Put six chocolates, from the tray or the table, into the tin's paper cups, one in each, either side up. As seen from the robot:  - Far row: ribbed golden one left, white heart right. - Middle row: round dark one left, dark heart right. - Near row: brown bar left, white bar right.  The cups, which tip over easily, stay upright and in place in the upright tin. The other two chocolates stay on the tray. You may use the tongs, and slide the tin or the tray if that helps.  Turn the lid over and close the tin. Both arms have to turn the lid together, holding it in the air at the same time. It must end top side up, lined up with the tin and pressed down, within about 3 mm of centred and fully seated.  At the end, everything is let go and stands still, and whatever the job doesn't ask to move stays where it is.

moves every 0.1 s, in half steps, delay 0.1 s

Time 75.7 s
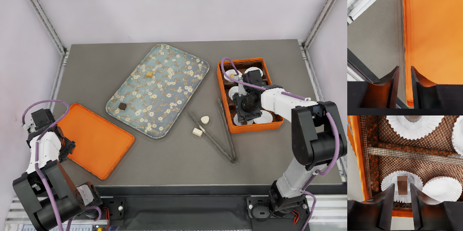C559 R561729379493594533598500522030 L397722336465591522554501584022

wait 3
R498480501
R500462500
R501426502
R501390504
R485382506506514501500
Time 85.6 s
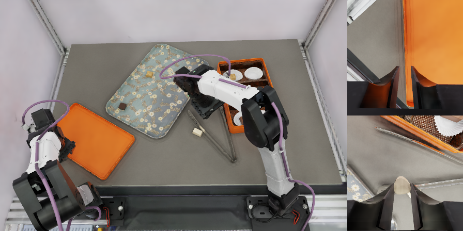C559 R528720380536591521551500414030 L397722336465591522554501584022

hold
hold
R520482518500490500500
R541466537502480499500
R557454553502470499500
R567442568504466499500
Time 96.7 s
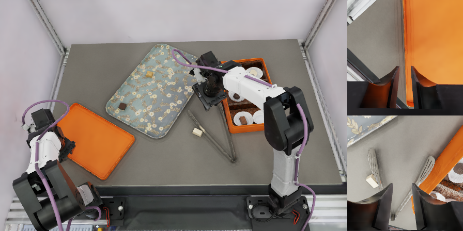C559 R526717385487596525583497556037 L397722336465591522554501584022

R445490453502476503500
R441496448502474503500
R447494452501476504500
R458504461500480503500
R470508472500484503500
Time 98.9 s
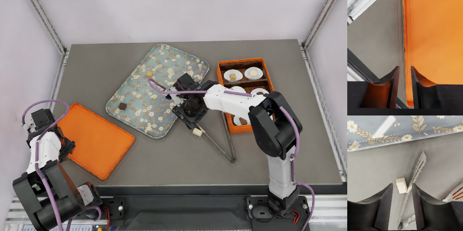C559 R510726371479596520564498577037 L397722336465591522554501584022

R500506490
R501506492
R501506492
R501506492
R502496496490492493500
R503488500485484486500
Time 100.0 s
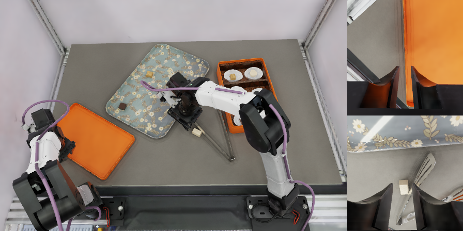C559 R507728370484598511558500581037 L397722336465591522554501584022

R499530508
R502524513507502503500
R503518515507502503500
R505506518507502503500
R508502519507502503500
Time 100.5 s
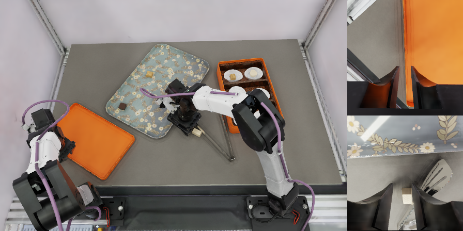C559 R507735368485598509557501582037 L397722336465591522554501584022

R515500514507502503500
R521500509507502503500
R528498505507502503500
R534498500
R537500496
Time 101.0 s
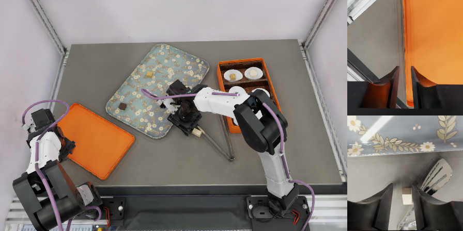C559 R507735368483598511556500583037 L397722336465591522554501584022

R541500493
R543502492498504494500
R545504490495506493500
R545506490494506492500
R545506490494506492500
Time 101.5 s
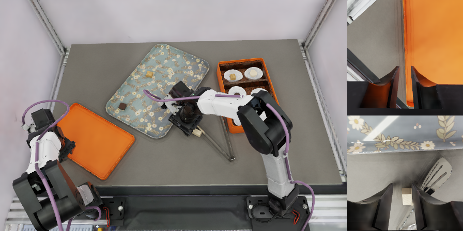C559 R507734368479597514555500583037 L397722336465591522554501584022

R545506490495506489494
R543506492495506489494
R545506490494506487488
R542506487494506487488
R541506486494506487488
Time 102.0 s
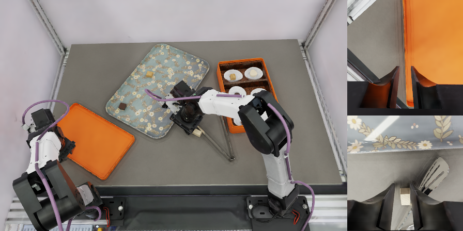C559 R507734369478596515556500583027 L397722336465591522554501584022

R537506483492506489488
R539506482492506489489
R538506481492506489491
R536506482490504490492
R536506482490504490494
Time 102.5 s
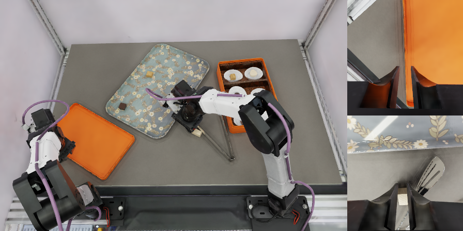C559 R508734370479596516556499583018 L397722336465591522554501584022

R536506482490504490504
R534484483490506490500
R528462485493504490500
R524432485493504490500
R515402494495504493500
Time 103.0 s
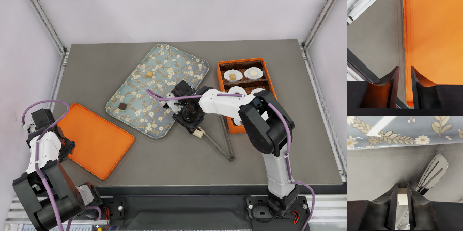C559 R510735368482598512556500583018 L397722336465591522554501584022

R503404510
R495416521509506506500
R497438517509506506500
R499448516509506506500
R492448520511506509500
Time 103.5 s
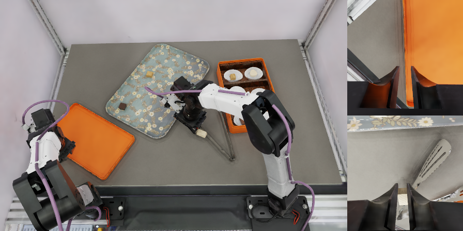C559 R513729365487599506556502583018 L397722336465591522554501584022

R490448524514506510500
R488452525514504510500
R492462523511504509500
R498482514507502503500
R503502505
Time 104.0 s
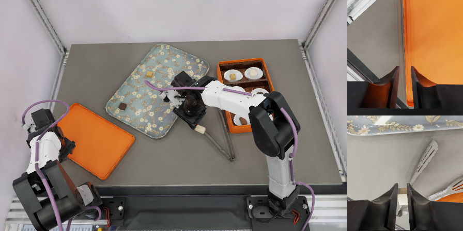C559 R511722367483598511557500582018 L397722336465591522554501584022

R503510500
R503510500
R503510500
R503510500
R502510499
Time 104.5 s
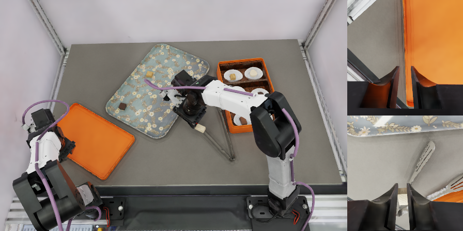C559 R511721368483598512557500582018 L397722336465591522554501584022

R502510499
R502510499
R502510499
R502508499
hold
hold
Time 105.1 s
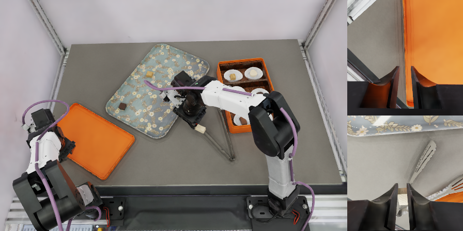C559 R511722368484598512557500582018 L397722336465591522554501584022

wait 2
R484506492
R468512483
R452530473
R437544466
R438550471
R451554479503502505500
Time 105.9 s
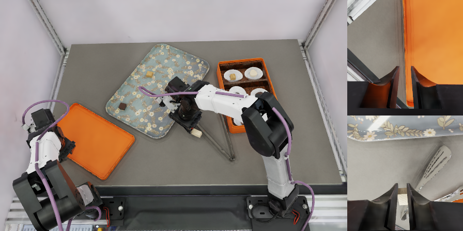C559 R506727364485598510557500583018 L397722336465591522554501584022

R470546492503504505500
R485540496502504503500
R492530496
R495524493
R497518492
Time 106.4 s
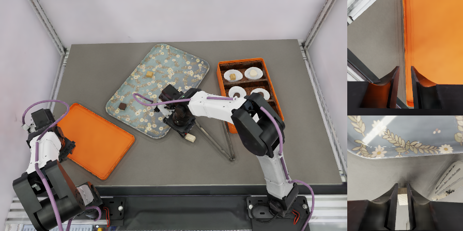C559 R502733363484598511557500582018 L397722336465591522554501584022

R497516490
R500514490500500500525
R501514487500500500525
R501514487499500498520
R500512490
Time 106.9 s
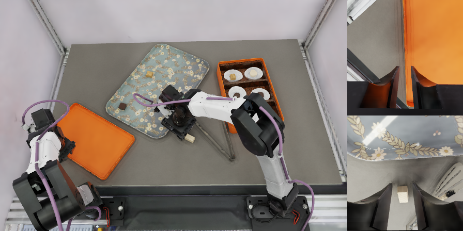C559 R501734363483598512558500582041 L397722336465591522554501584022

R499508491
R497506492
R500506493
R506502491
R511500488
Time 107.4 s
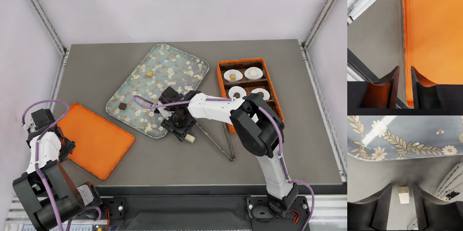C559 R501735363484598512558499582041 L397722336465591522554501584022

R521498481
R530498474
R537500469
R540502467495500496500
R535504473495500496500
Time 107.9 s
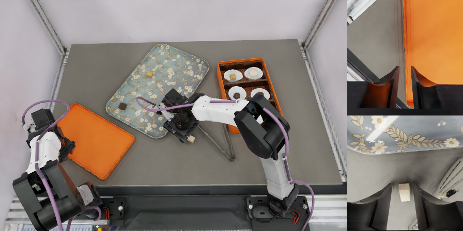C559 R503735361482597514558499581041 L397722336465591522554501584022

R531506478494498495500
R525506483494498495500
R523508484493498493500
R523508484493498493500
R523508484493498493500
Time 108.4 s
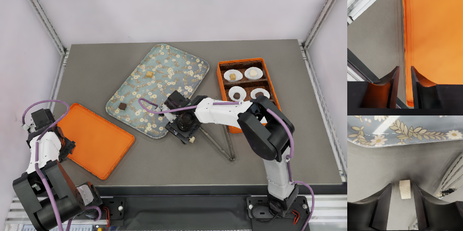C559 R504735360480597515558499581041 L397722336465591522554501584022

R523508484493498493494
R523508484493498493494
R525508483493498493488
R523508484493498493488
R521508485493498493488
R519508489494500492488
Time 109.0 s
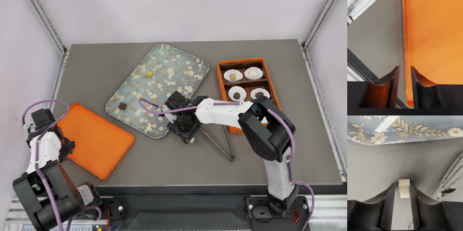C559 R505735360481597515558499581027 L397722336465591522554501584022

R517506490495500493488
R516506491495500493488
R513506491495500496489
R511506492495500496494
R511506492495500496494
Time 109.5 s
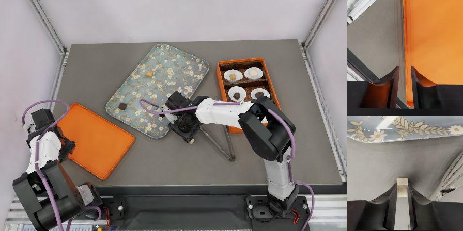C559 R505735359481597515558499581020 L397722336465591522554501584022

R511484492495500496494
R511462492497500495504
R511432492497500495500
R508404494
R494404509
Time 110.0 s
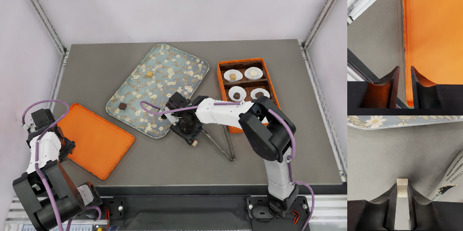C559 R510734356487599509558500582020 L397722336465591522554501584022

R477412523509500513500
R473432524510500515500
R475450523509500513500
R472454527512500514500
R469454529513500515500
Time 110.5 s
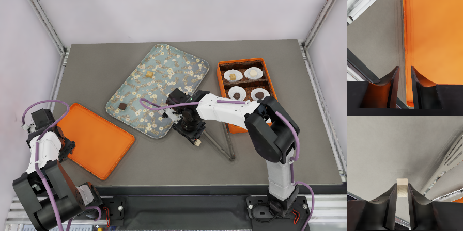C559 R511728354491599506558500582020 L397722336465591522554501584022

R469458529513500515500
R478468521511500512500
R488482514506500508500
R493496507
R495504503
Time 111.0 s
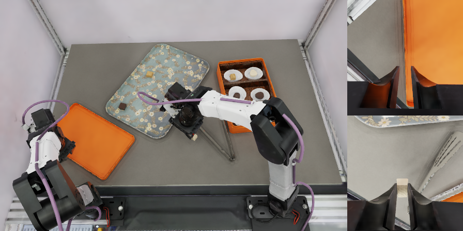C559 R508722358485598512558499581020 L397722336465591522554501584022

R496504501
R496504501
R498504501
R500504500
R499504498
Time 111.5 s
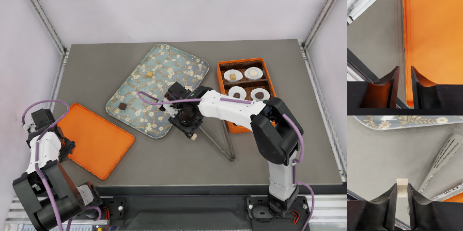C559 R507722358484598512558499582020 L397722336465591522554501584022

R500504497
R500504497
R502504499
R502504499
R502504499
R502504499
R502504499
R502504499
R502504499
R529496506500510500500 L500514500
R555486515502518499500 L502528499
R581478521503528500500 L502536499
R597466522503532500500 L503540498
R594456519504532502500 L498536501
R592458516504532502500 L496526505
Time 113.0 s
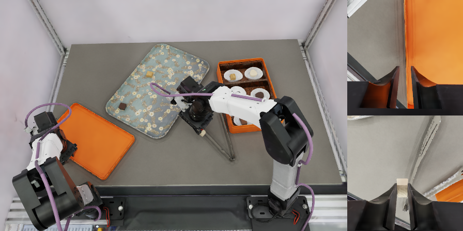C559 R517720363484598515567500575020 L398726335466592520554501584022

R597468510502534499500 L496522505
R598476504498534497500 L496518505
R601478504498534497500 L498516504
R599482506499534498500 L498514501
R600484503499532498500 L500514500
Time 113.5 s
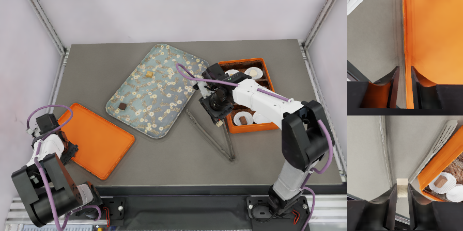C559 R534714370486597521580499560020 L398729336465591521554501584022

R600488503499532498500 L500510500
R598490504499532498500 L500510497
R596496504499530498500 L500508497
R594498502499530498500 L500508497
R593500503497528500500 L500508497
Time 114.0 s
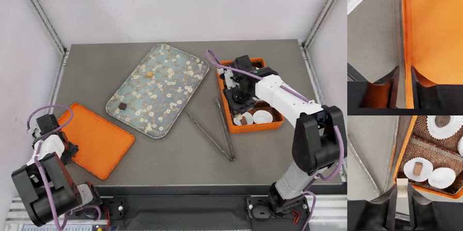C559 R553711375490596525591499541020 L397730336465591522554501584022

R589498505498528501500 L500506500
R589504505500526500500 L500502500500498500478
R588508507501526502500 L498500501500500500478
R582512508501524502500 L500500500500498500486
R563538507501516502500
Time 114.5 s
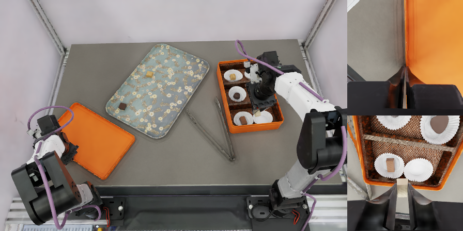C559 R572712379495596526598499521020 L398731336465591522553500585002

R545566505500506500500
R527584500
R513570498
R506542501
R502516503 L499478498
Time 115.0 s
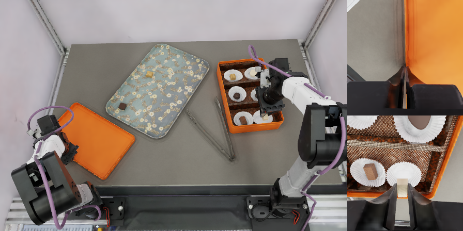C559 R580721380497597526599499516020 L398731336465591522553500585002

R500510500 L499462498
R500510493 L499456498
R500510490 L500448500
R500510490 L498448504
R500506493 L497446510506502501499
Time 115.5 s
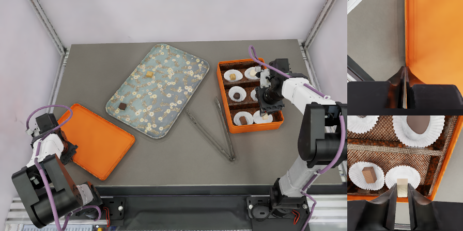C559 R580722381496596527599499517020 L398728334466592519553502585002

R500502497 L495450511507502503499
L496454512507502503499
L496456512507502503499
L495456513507502503499
L493454515507502503499
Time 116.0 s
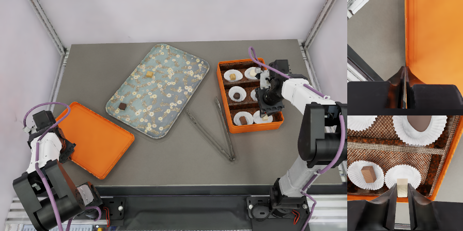C559 R580722380496596527599499517020 L398723334466592518553503585002

L494458516507502503499
L496466515507502503499
L495472513507502503499
L495474513508502504499
L493474515508502504499
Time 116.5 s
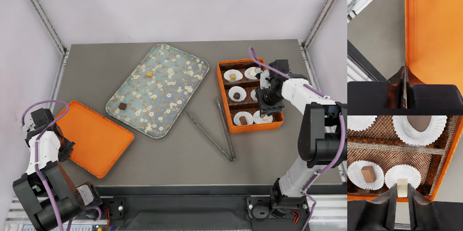C559 R580722380496596527599499517020 L398721334466592518553503585002

L494474516510502503499
L493476515510500503499
L495484511507500503499
L499494506
L503500500
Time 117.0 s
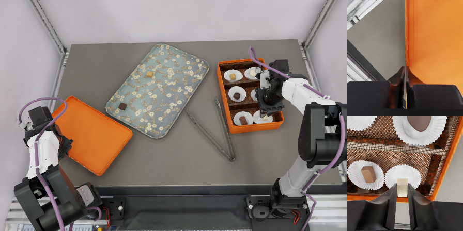C559 R580722380496596527599499517020 L397718336464591521553501585002

hold
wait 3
R500512500
R501524502
R501534502
R502538503
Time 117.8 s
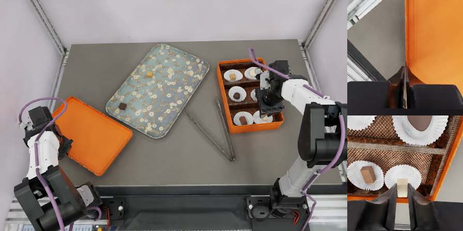C559 R580724380496596527599499517020 L397718336464591521553501585002

R501536504
R500530507
R500520507
R500514507
R501510504
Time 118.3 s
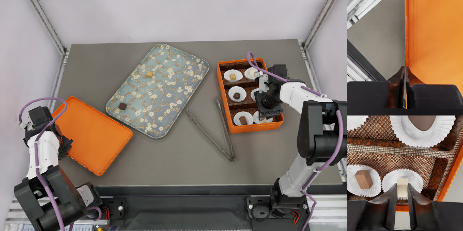C559 R580728380496596527599499517020 L398718336465591521553501585002

R500510503
R500510500498500501514
R500510500498500501509
R500508500498500501507
R500506500
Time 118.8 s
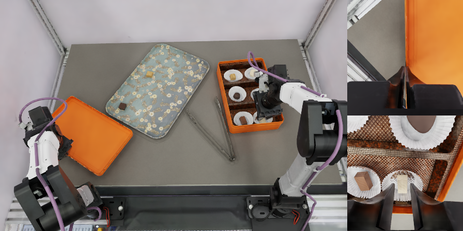C559 R580729380496596527599499517030 L398718336465591521553501585002

hold
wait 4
R500482500
R500464500
R500428500
R500390503
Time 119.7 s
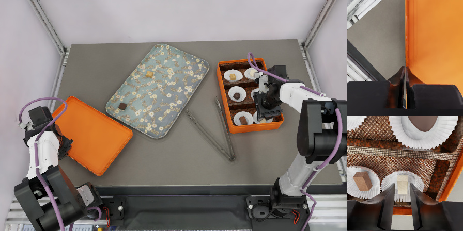C559 R580729380496597525599500517029 L398718336465591521553501585002

R488376486516502501511
R475378461526504502511
R460418426530504504529
R446458413530506504522
R450488425525508504516
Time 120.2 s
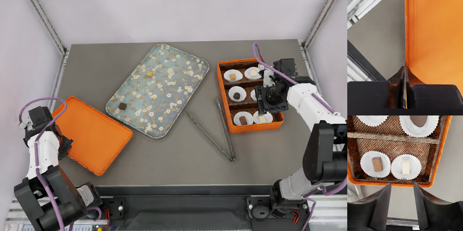C559 R577712375494593537599499517052 L398718336465591521553501585002

R452504443528512505514
R456506458536514506512
R463506468537514503509
R473522490540514504500
R486538515543518506500
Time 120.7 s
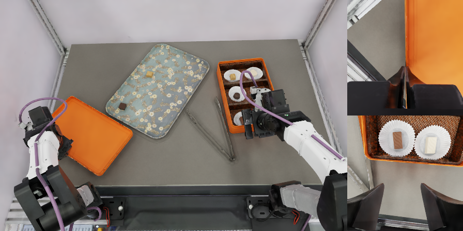C559 R568716359492588548598500518072 L398718336465591521553501585002

R494544526538518505500
R496538540531514505500
R491516563531510505500
R490502573527508503500
R493500563520508503500
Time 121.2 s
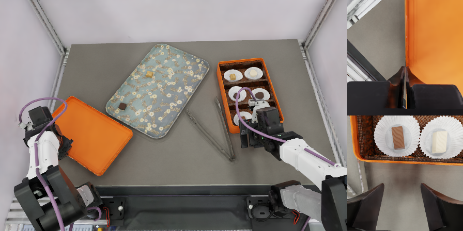C559 R566727359493582557599500514072 L398718336465591521553501585002

R497488558517508503500
R499478557517508503500
R501474563516506501500
R502468572516506501500
R501464585516504501500
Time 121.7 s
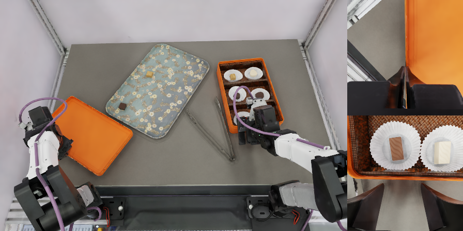C559 R566731364493581558599500512072 L398718336465591521553501585002

R501464588516502501500
R501466588514502502500
R500464590517500503500
R500464593517500503500
R498462594518500502500
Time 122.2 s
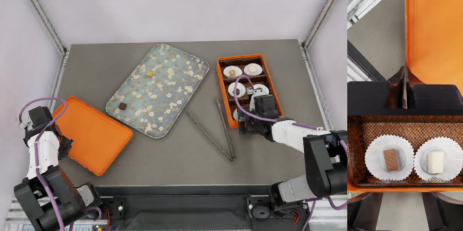C559 R568731374495582558600500510072 L398718336465591521553501585002

R498462594518500502500
R498462594517500500500
R500462586516500501500
R501464580516500501500
R499466562516498501500
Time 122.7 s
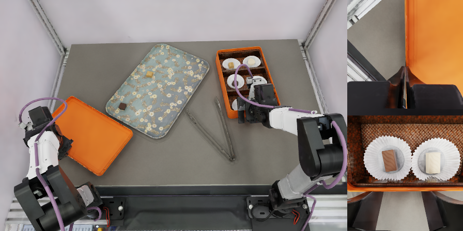C559 R569730385495581559600500509072 L398718336465591521553501585002

R498470546513498501500
R497460524513500501500
R498450511513500501500
R500418490513500501500
R504388470513500501500
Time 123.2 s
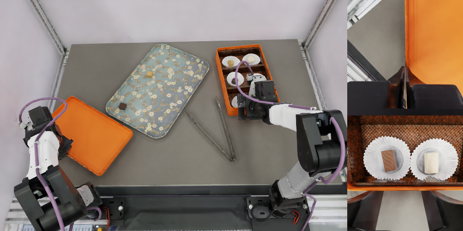C559 R569729387494580559600500510072 L398718336465591521553501585002

R502402472511500502500
R501438480506500501500
R500480490
R498498494
R498492501
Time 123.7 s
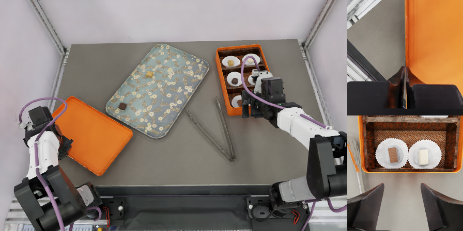C559 R569717384494577564600500510072 L398718336465591521553501585002

R498488504
R499486508
R500486510
R500486510
R500490507
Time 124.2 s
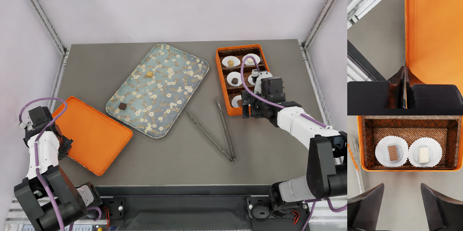C559 R570716383494578563600500510072 L398718336465591521553501585002

R501494504
R501496504
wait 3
R491486487504504509500 L522484514500506500499
R482472471505506518500 L543466526500512500499
R482472471505508518500 L542464524500510500499
